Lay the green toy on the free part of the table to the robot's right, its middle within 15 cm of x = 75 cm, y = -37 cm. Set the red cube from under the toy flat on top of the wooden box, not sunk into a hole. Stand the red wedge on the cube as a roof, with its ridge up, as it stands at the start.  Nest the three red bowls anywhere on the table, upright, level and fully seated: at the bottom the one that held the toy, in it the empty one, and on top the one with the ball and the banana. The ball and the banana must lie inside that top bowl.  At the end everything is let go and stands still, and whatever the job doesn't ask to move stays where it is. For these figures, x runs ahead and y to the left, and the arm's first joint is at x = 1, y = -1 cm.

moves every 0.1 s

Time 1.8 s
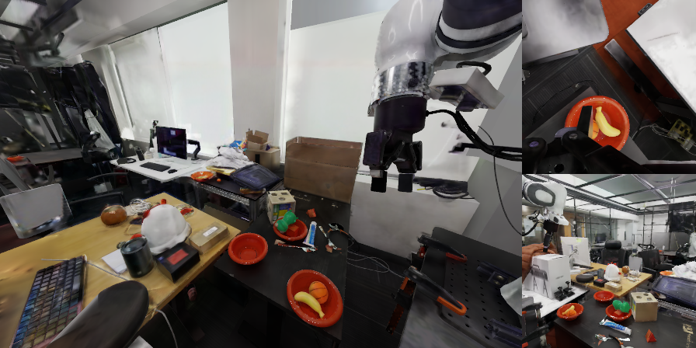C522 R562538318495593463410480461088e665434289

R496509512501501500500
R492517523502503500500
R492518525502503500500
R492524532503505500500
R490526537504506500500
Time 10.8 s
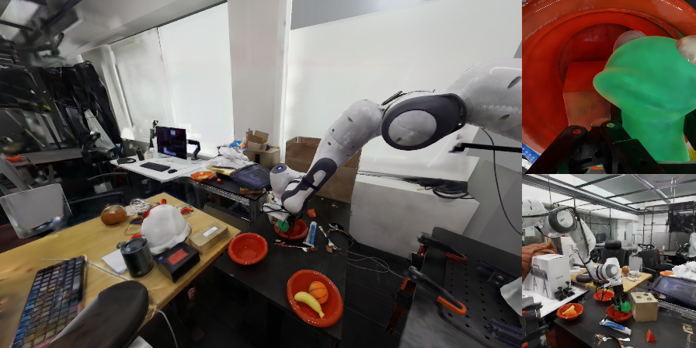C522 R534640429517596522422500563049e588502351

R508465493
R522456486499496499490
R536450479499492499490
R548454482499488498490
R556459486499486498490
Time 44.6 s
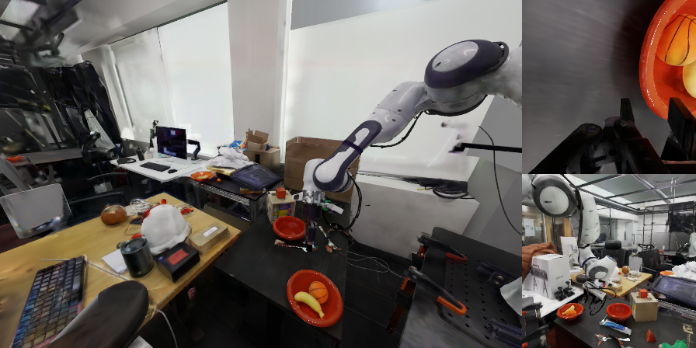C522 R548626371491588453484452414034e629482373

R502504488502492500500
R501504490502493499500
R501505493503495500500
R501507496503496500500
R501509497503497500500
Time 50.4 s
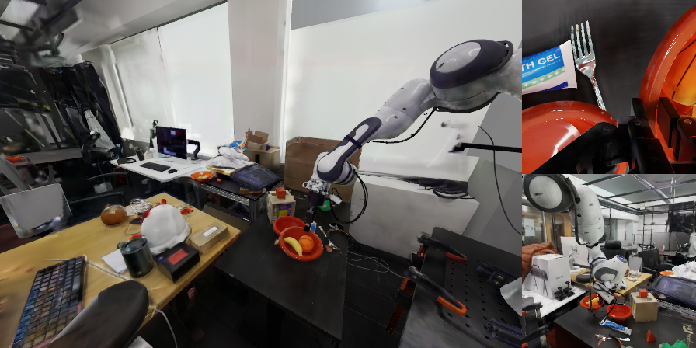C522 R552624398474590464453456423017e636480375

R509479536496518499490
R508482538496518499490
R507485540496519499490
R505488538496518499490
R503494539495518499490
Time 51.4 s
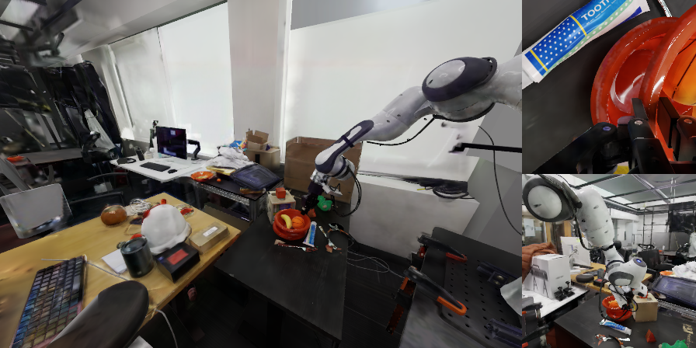C522 R556626428463590476426456449017e638488378

R495517515497510501490
R494514511498507501490
R495512508498505501490
R496510506498504501490
R496508505498504500490
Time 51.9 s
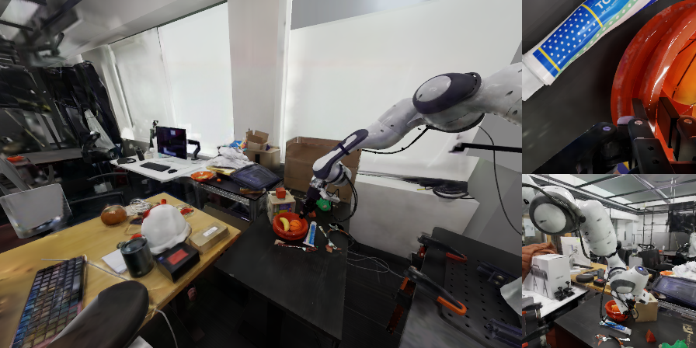C522 R555633431461589477424455453017e637495380

R497506504499503500490
R497504503499503500490
R497503502
R498502502
R499502502
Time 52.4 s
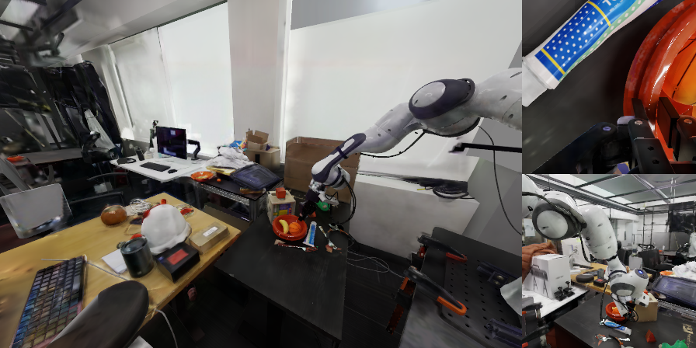C522 R555638431461590478423455454016e635499380

R499502502
R499500502
hold
hold
hold
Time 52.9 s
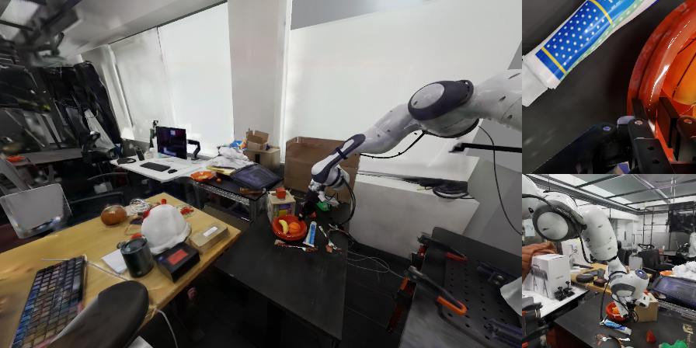C522 R554638432461589478423455455016e635500381

hold
hold
hold
hold
hold
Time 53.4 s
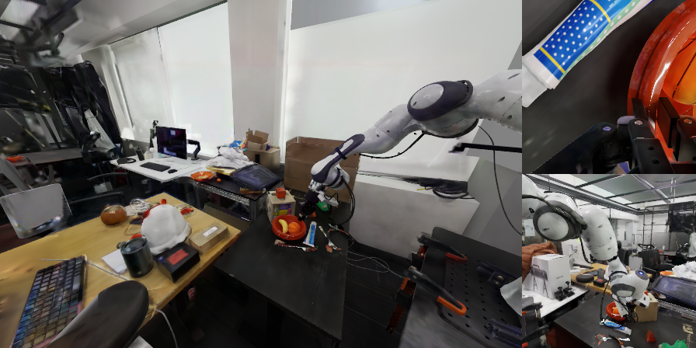C522 R554638432460589478422455456016e635500381

hold
R501499499499499500518
R501499499499499500518
R501499499499499500518
R500498499500499500508
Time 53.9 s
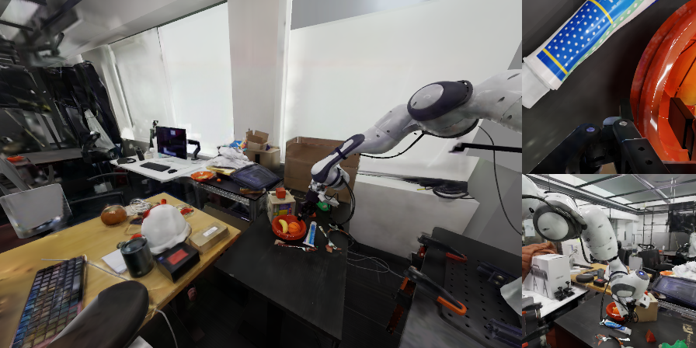C522 R555638432461589478422455456034e635499380

R505485503
R511472506501500500500
R521466515506503497512
R530462521510506494512
R531467517510507493509
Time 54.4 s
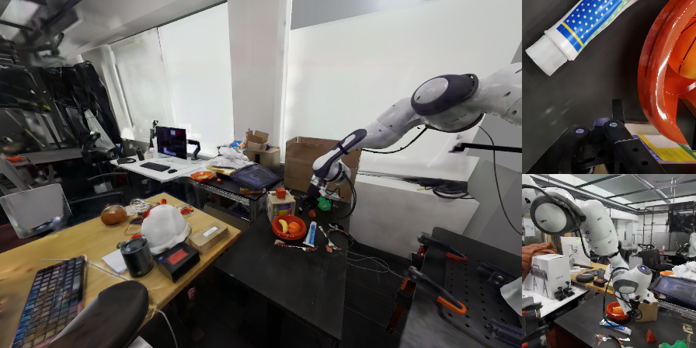C522 R558632439462591484420459456046e635495380

R534473518512510491510
R535479520515512489510
R526486512512509490507
R526489514513510489510
R527492518514511489510
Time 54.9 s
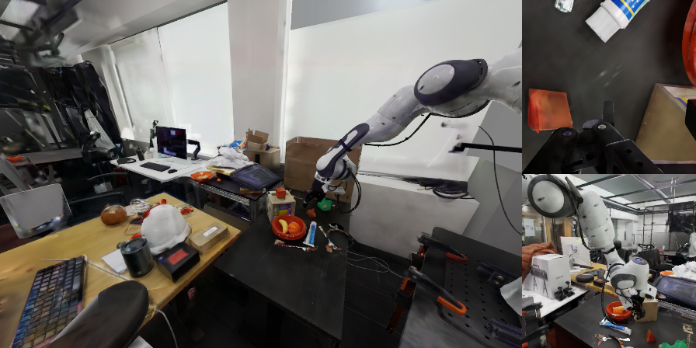C522 R568627448472596502411475461062e631487376

R531497525515513487517
R530501525514512488510
R524502520512510490508
R518505516510508492507
R514508513509507494507
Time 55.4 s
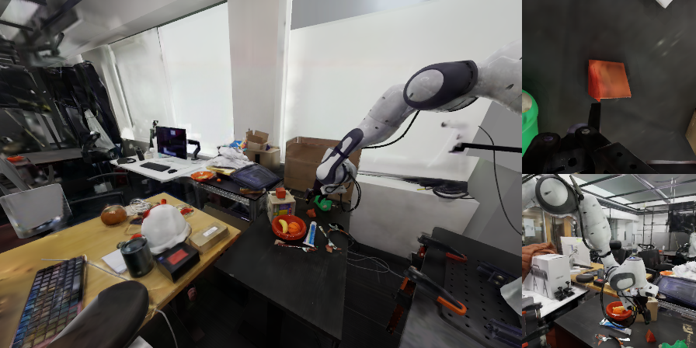C522 R577628458487597519405492471080e620486372

R512511512507506495507
R509513511506505496500
R507512509505504497500
R504513508504503498500
R503513507504502499500
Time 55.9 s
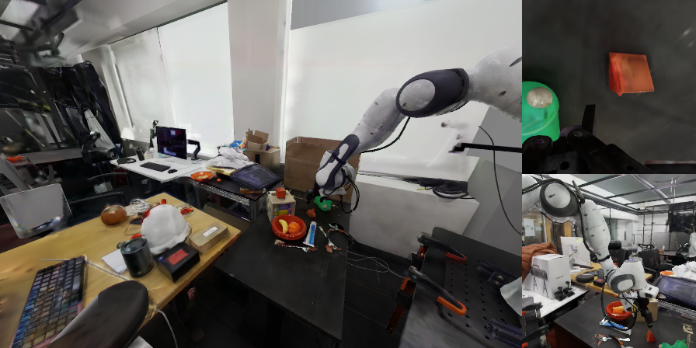C522 R579630461493597524403499476083e615489370

R502514506503501500500
R502514506
R502512505
R502509503
R502507502
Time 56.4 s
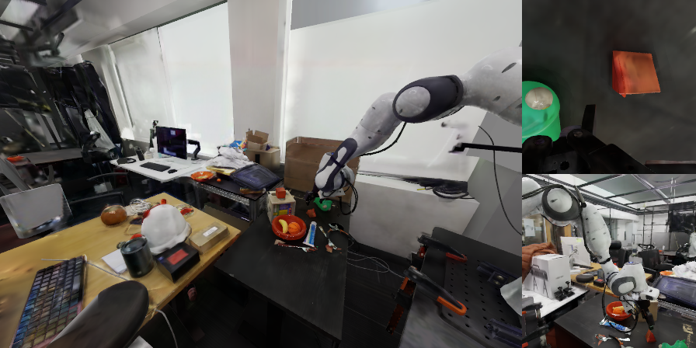C522 R580633463494597525403500476083e614492371

R502506501
R502505501
R502505500
R502505500
R502504499
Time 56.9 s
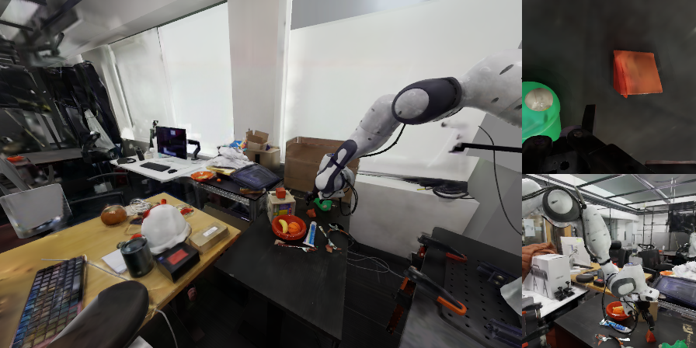C522 R580634463493596526403500477083e614493371

R501502499
hold
R498499499
R498498498
R498498498
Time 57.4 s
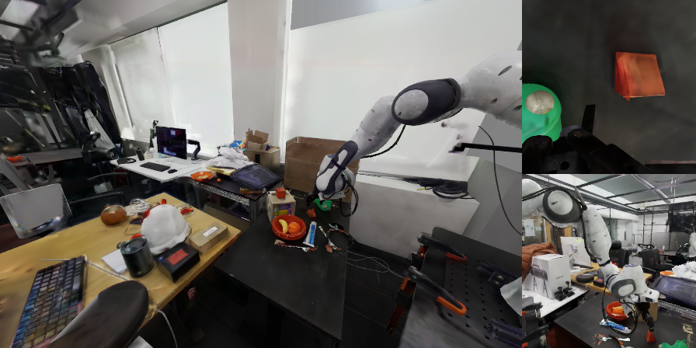C522 R580635463493596527403499477083e615494371

R499498499
R500498499
R501498499
R501498500
R501498499
R500498499
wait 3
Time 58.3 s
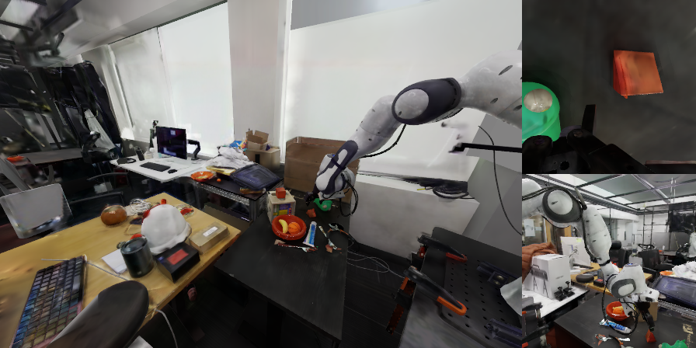C522 R580634463493596527403499477083e615494372

R501500498
R501500498
R501513502
R501526506500499499500
R501536509
R499543513
R497540515
R495536516
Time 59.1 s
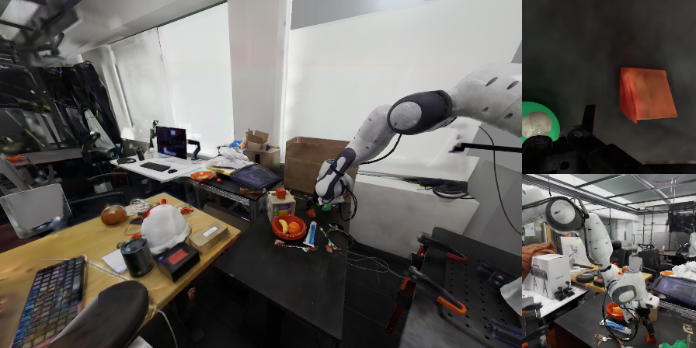C522 R581643464494596526403500477083e614501373

R494528515
R494522514
R495516511
R496512509
R497510507
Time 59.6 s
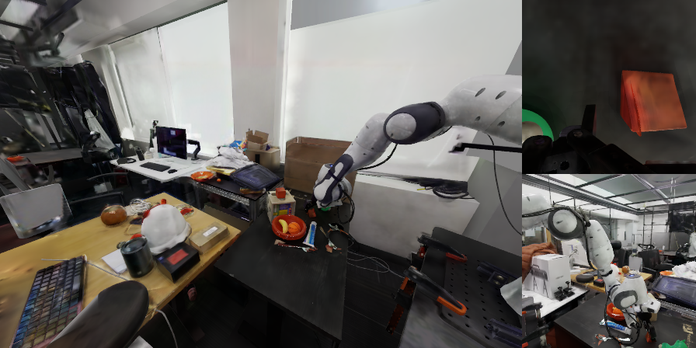C522 R580648466493596527403500477083e614507374

R497509506
R497508505500499500460
R498507504500499500460
R498505503500499500460
R499502502500499500460
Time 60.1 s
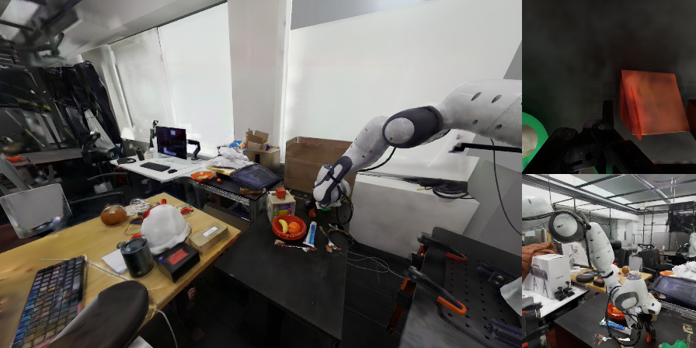C522 R580650467493596527403500476054e615509374

R499500501500499500460
R500498500500499500460
R500499499499499500460
R501499499499499500460
R500486499500500500460
